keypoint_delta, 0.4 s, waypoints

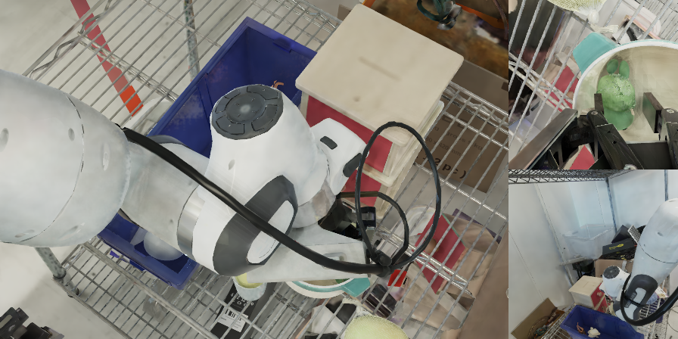R 109 884 352, 34 94 -3, -94 34 5, 44. Camera 917, 0 88 47, 100 0 0

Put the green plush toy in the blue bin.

R508513498504499498496502500
